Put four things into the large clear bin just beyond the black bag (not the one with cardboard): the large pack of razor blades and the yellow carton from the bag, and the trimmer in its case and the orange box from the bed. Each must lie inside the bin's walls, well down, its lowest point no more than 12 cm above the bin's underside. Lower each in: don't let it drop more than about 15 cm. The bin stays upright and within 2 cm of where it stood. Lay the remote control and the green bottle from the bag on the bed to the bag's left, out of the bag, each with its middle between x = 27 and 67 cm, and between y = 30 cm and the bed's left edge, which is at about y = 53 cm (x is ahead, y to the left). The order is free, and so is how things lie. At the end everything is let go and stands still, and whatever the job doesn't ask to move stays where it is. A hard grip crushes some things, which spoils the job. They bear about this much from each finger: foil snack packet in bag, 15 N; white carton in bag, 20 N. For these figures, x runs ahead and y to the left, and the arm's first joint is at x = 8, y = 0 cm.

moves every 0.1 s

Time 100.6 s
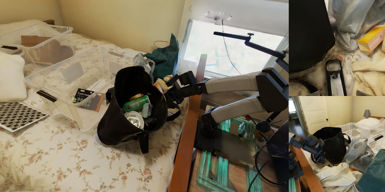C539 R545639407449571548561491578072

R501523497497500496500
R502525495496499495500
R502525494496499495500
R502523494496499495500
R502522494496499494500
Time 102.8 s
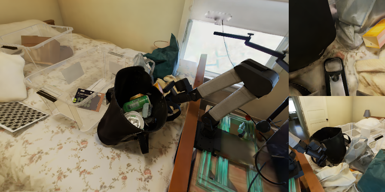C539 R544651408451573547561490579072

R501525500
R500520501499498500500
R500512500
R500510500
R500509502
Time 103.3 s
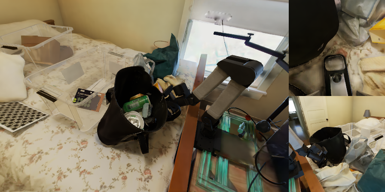C539 R543658408450573547560490580072

R500509502
R501509501
R500509502
R500509503
R501507502
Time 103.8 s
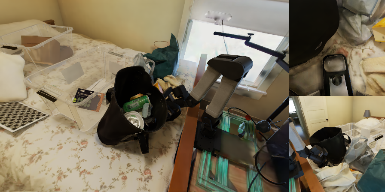C539 R543662409450573546560490580072

R501504501
hold
hold
hold
hold
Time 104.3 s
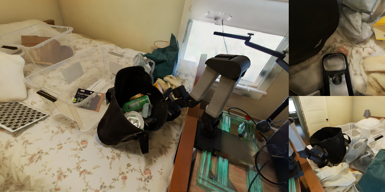C539 R543663409450574546560490580072

hold
hold
hold
hold
hold
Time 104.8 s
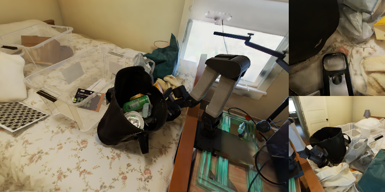C539 R543663409450574545559491580072

hold
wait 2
R499499501500501500460
R499499501500501500460
R499499502500501500460
R499499501500501500460
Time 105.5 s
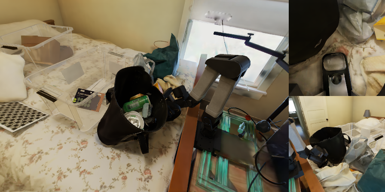C539 R543663409450574545559491580046

R499499501500501500460
R499499501500501500460
R499499502
R499499502
R499499501
hold
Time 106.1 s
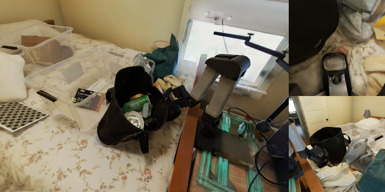C539 R543663409450574545559491580046

hold
hold
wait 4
R497490505501500501490
R495481509502499502490
R492466512505499504490
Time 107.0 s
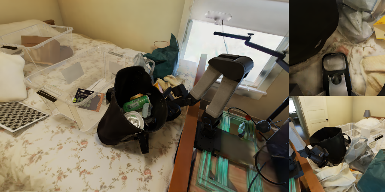C539 R543661409451576544560492580046

R490453516508500506490
R493439514509503505490
R497432510509506503490
R501427514509506504490
R502425520509505506490
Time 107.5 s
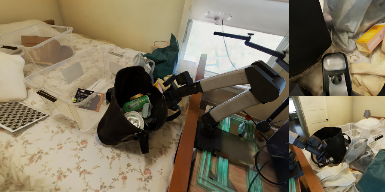C539 R544639411453573549563489577046

R501424519506501506490
R500424515504497506490
R494424511501494504490
R490423509499492504490
R482424506500493505490
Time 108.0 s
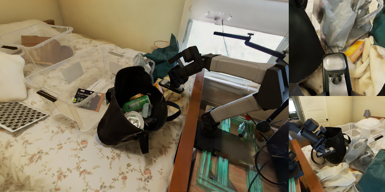C539 R545608415452573549565492576046

R476429502501495505490
R471435497501497506490
R467437494500499507490
R463441493499500507490
R459444492499500508490
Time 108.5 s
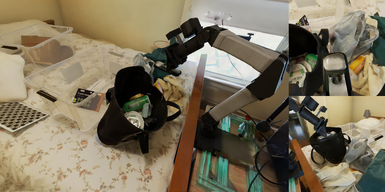C539 R533581413445570546561496579046

R450452491501499509490
R445460490502498510490
R448473491502498509490
R453483493502498508490
R456486495502498508490
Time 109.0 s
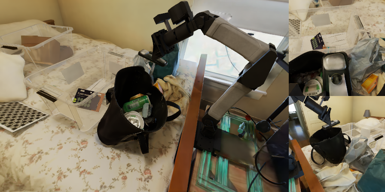C539 R513568409435562544557501582046

R469490497502498506490
R468490496502497506490
R464490495503496506490
R454488493504494507490
R466493494502496504490
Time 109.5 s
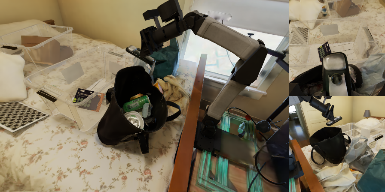C539 R498564407428555542552502586046

R466495494502496504490
R462492495503496505490
R454490494504494507490
R466494494503495505490
R466496495502495503490
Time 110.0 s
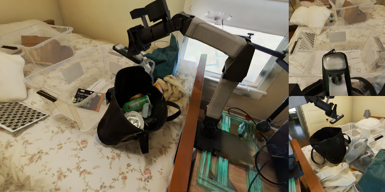C539 R485563405423550539546502589046

R462494495503494504490
R454492494504493505490
R465497494503494503490
R464499496503494503490
R461497498504493504490
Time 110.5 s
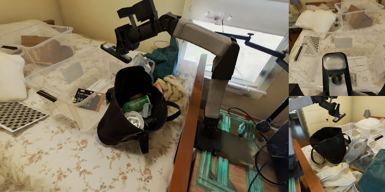C539 R471562404419546536542502591046

R453496497505492505490
R464499495504493503490
R464505497503493503490
R461506500503493504490
R454507501504493505490
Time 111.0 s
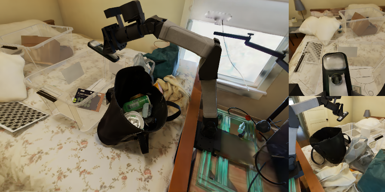C539 R456563406415540535538501592046

R465509498503494503490
R467515500502494502490
R465516503502495503490
R460517507503495504490
R471517504502496502490
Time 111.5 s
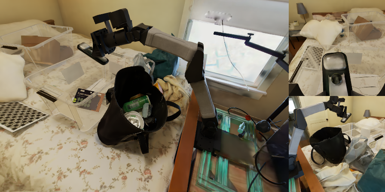C539 R443569409413537533536501593046

R473523506501497501490
R473524510500499502490
R469526514499500502490
R477523510
R481529510497501499490
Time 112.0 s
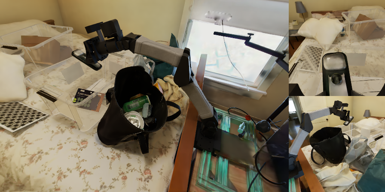C539 R433579413413537533536502593046

R485533512496502498490
R485536516495504498490
R489530514496503498490
R493537511495503495490
R495540509494504493490
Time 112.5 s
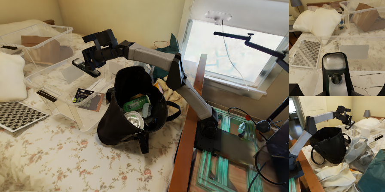C539 R429592415416544533539505592046

R495543508493504493490
R495534507495504495490
R498537504495503494490
R499535503496502494490
R500534502496501494490
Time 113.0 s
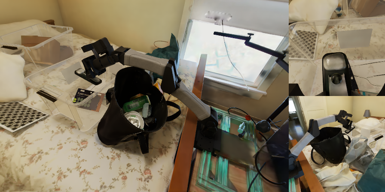C539 R429605416422554533543507590046

R500533501497501494490
R500530501497501494490
R500526501498500495490
R499522501498500497490
R499518501499500497490
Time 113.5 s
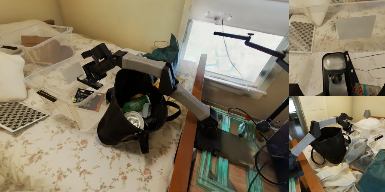C539 R430613415426560531544507590046

R500519500498500497490
R500521500498500496490
R500522500498500496490
R500522500498500497490
R499518500
